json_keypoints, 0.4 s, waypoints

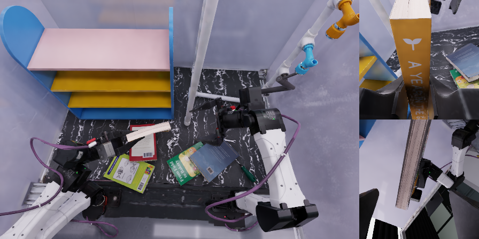R 230 -101 336, 11 86 -50, -79 -23 -57, 96. L 188 89 323, 36 -92 14, -84 -38 -38, 22. Camera -28 -41 903, 44 0 -90, 4 -100 2
{"right": {"points": [216.1, -204.0, 396.3, 275.5, -87.8, 369.0, 184.2, -114.6, 302.7]}, "left": {"points": [145.3, 199.9, 305.9, 170.8, 81.2, 314.8, 205.8, 97.3, 330.9]}}

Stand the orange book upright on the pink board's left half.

{"right": {"points": [223.5, -219.4, 388.3, 285.5, -106.1, 355.4, 185.6, -126.6, 300.5]}, "left": {"points": [128.7, 248.6, 351.0, 196.7, 150.6, 367.2, 211.0, 163.4, 372.8]}}
